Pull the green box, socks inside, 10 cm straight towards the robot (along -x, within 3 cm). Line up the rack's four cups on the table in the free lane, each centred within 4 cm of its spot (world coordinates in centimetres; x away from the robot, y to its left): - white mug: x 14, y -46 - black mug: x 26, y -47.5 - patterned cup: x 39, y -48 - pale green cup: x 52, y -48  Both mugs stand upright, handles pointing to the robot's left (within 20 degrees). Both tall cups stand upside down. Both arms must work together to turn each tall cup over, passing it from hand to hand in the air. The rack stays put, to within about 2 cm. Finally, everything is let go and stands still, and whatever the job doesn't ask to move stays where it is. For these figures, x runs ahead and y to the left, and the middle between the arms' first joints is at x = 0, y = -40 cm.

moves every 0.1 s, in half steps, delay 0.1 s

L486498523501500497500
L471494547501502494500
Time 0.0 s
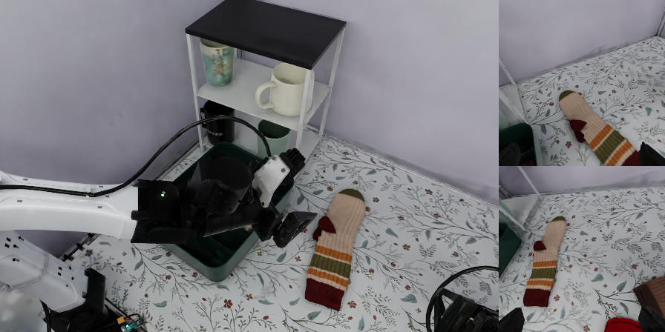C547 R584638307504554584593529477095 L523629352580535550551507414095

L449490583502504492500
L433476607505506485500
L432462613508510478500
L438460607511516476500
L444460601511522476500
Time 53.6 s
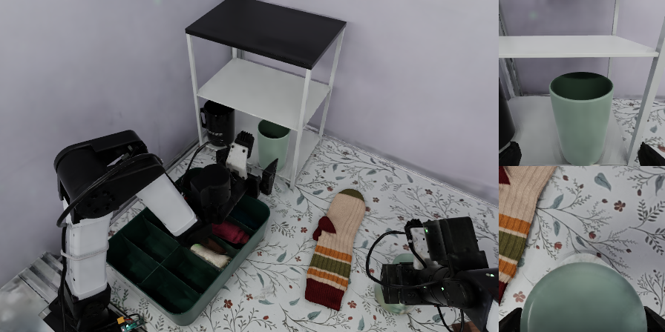C547 R577668330499589546600500502094 L506654403547502588588501453095

R500502496
hold
hold
hold
hold
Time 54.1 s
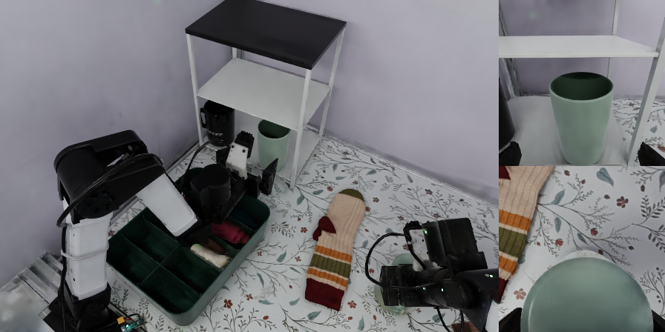C547 R577669330499589545600500502094 L506654403547502588588501453095

hold
hold
hold
hold
hold
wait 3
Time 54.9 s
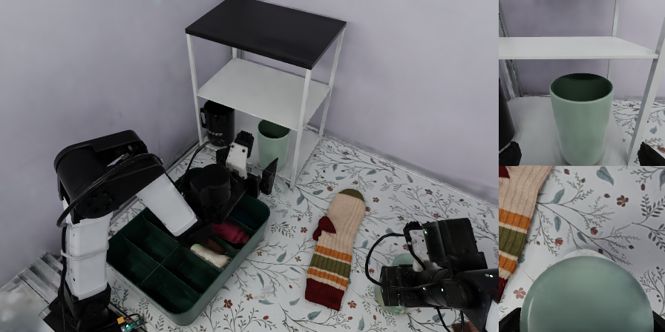C547 R577669329499589545600500502094 L506653403547502588588500453095

hold
R502482499 L505500508
R501464494 L512498518
R501436490 L520498535500500500495
R501406487 L522504545498502501495
R501380483510500501500 L525512550496502505500
R502364473514500500500 L527520549493504507500
R502354463522500500500 L532522546494504509500
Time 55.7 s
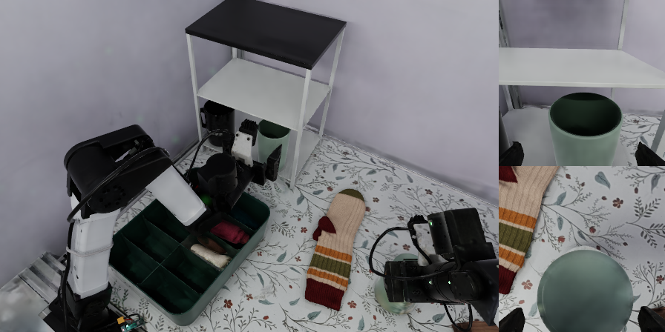C547 R577661328499590544600500502094 L509650410545497589589498455090

R502352458524500501500 L532526546494506509500
R499390469520500501500 L529528541492506510500
R499430479514500500500 L524528534492506510500
R499466491507500500500 L518526524492504510500
R501484497 L516524518493504507500
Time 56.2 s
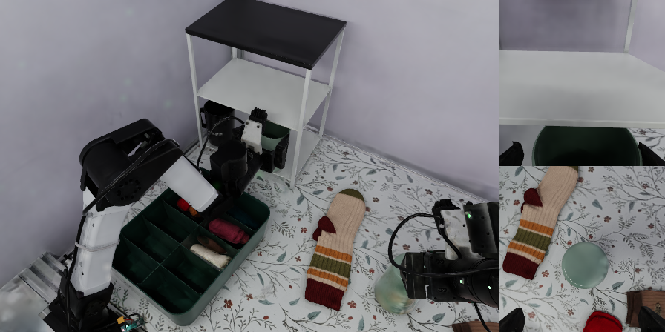C547 R577642323498585553600501503094 L514650419545497589589499455090

R501486497 L511526510494504509500
R501484497 L509524506493504507500
R502484499 L505522504493504507500
R502484499 L506520501494504506500
R502486499 L504520502494504506460
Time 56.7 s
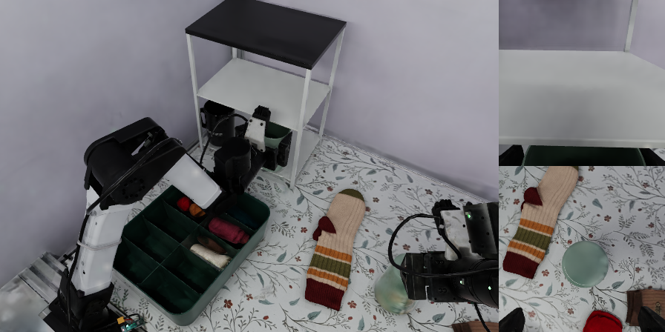C547 R577642323498585553600501503094 L515651421545498589589499455090

R500486500 L503520501494504506460
R500492500 L503518501494502506460
L500518500494502506460
L500518500494500506460
L499518498494500506490
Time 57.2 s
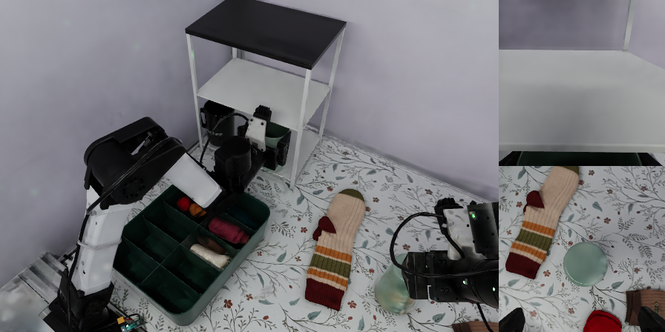C547 R577640322498584554600501503094 L516651421547499588588499453081

L499518498496500505490
L499518498496500505490
L499518498496500505490
L499516498496500505490
L499516498496500505490
L499516498495500503490
L499516498495500503490
L499514498
L499514498
L499512498
L498502497
L498492494
R499498503503504508500 L495484489
R496496505508510516500 L492476484
R493494504515516531500 L482472464
R489492505520522542500 L474468448
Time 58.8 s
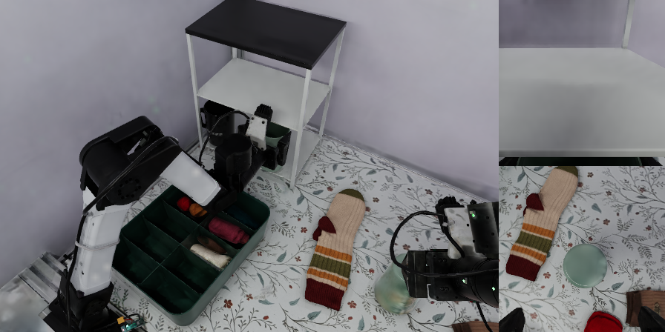C547 R576639323497582557600503500094 L515651421547503588588501453081

R487490501524524551500 L466464432
R488482510527526556500 L466460425504500495490
R490482514528528558500 L466446422507498493490
R489480516529528560500 L466432422509498492490
R488480518529526560500 L474400438510498489490
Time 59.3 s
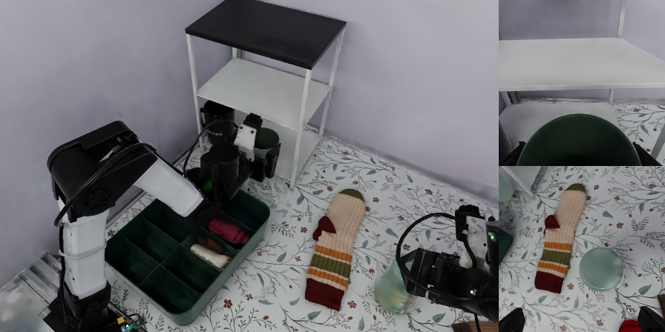C547 R574639322486573567595528489094 L509652409547509588588503452081

R488478518529526560500 L482354457514498481490
R490476518529526560500 L507306470517498460490
R490472518529526560500 L524294470515498445490
R492472517532526560500 L553326461500500431490
R492470517532526560500 L569356453487502420490
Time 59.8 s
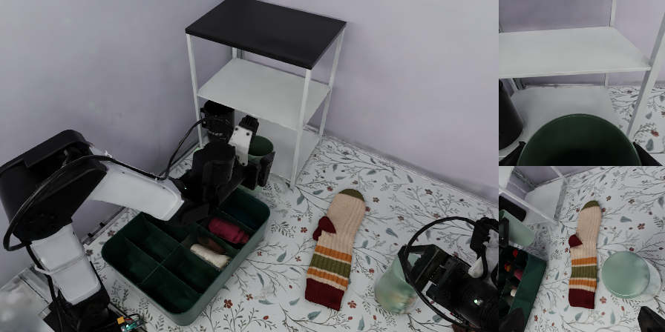C547 R572638323478557579579558480094 L506646400548519586587503451081

R494470516532526560500 L577376446479502411490
R491466515532526560500 L577378446474502405490
R490464514534526559500 L581372448472500401490
R490464511534526559500 L583372451470498398490
R492464510534528557500 L586376452469498396490
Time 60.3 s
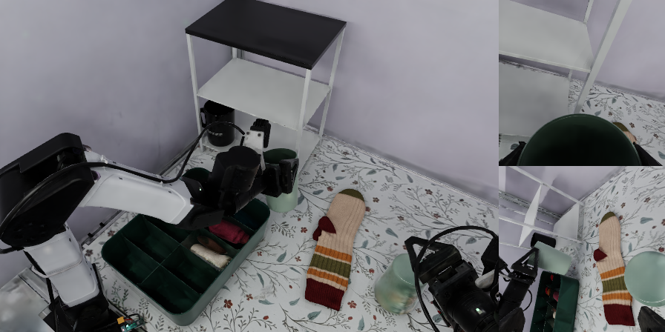C547 R571636325477538590553582479094 L519644389556526579582469452081

R497464509534528557500 L587384451466498396490
R499464510534530557500 L587386451464500397490
R501472509532530558500 L589380450463500395490
R502482511530530557500 L591372449462500393490
R504492509527530556500 L593368445461500392490
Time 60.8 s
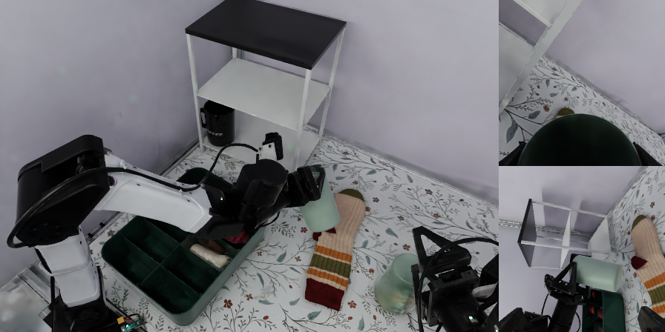C547 R568630327484514598522597490094 L533646378564529571566433467081

R509498506518524543500 L593368445460500390490
R513500501513516527500 L593366445460500390490
R516504499508510516500 L594360446460500386490
R513514499503506508500 L594352446460500383490
R509522499 L572344463473498396490
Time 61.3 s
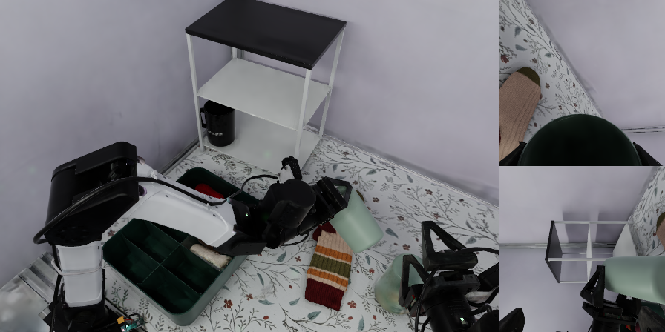C547 R567627328493501600502600499094 L547649367572528563542410492081

R506528498 L546340480486496412490
R504528500 L525338494497494426490
R503520501 L519338500503494431490
R500508500 L517342501506494436490
L517342501508496438490
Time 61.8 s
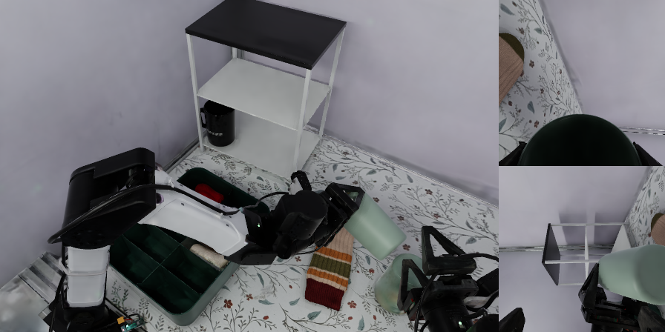C547 R568630328494502600500600498094 L552648363575525561528404504081

L514350500507496441490
L511370498507498448490
L504392495508500457490
L501410494508500464490
L501428494508502471490
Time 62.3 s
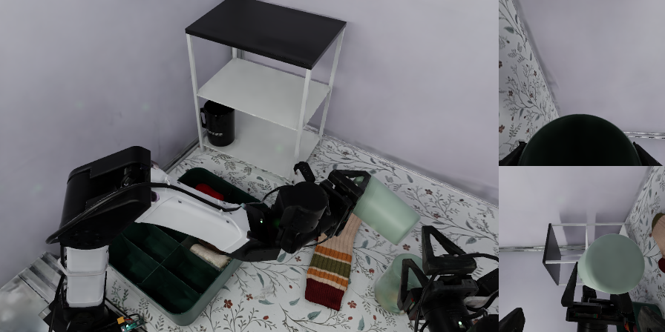C547 R568630328494502600500600498094 L554637364576512563513401503081

L502448499505502478490
L502468499505502485490
L502482499503502491490
L502492499
hold
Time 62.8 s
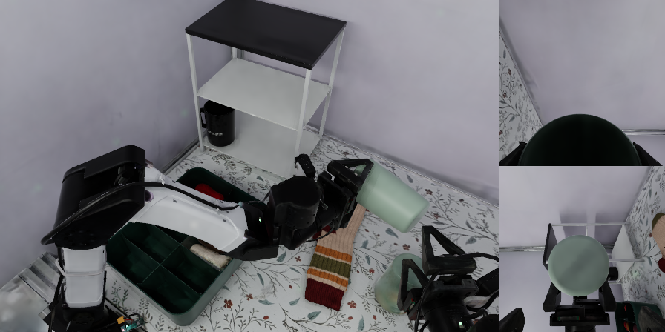C547 R568630328494502600500600498094 L554629364577502563502400501081

L502506499
L502512499
L501512502
L501512502
L500512500
L502512499
L502512499
L502512499
L502512499
R500498512 L500512500
R502496525 L500512500
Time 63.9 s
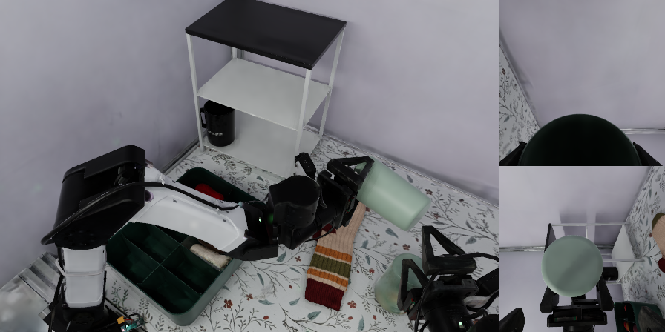C547 R568630328494502600500600498094 L555628364578500563500400500081

R502492544 L500512500
R498486563 L500510500
R500482574 L500510500
R503482574 L500510500
R502488565 L500508500
R499494558 L500506500
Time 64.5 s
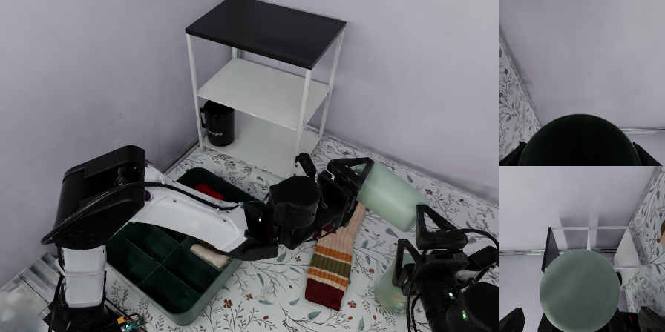C547 R568628338495501600500600499094 L555628363578501563501400500081

R498496544 L500506500
R498496537 L500506500
R500496529 L501506502
R499494524 L501506502
R501494521 L500506500
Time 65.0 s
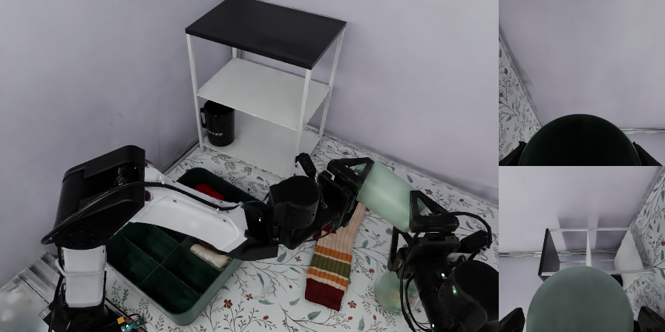C547 R568628344495502600500600498094 L555628363578501563501400500081

R501494516 L500506500
R501492516502498499460 L500506500
R501492513503498501460 L500504500
R501492513503498501460 L500504500
R500492512502498499460
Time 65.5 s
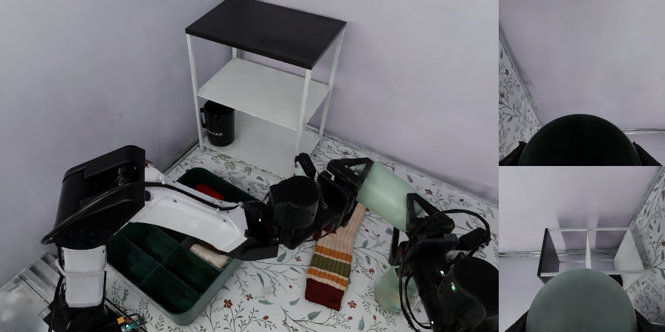C547 R568629345494503600500600497072 L554628364577501564502400500081

R501492509502500499460
R500492504503500501460 L502502496
R501494502 L505502492498502501515
R503494501 L505502492500502500515
R503494501 L505502492500502500514
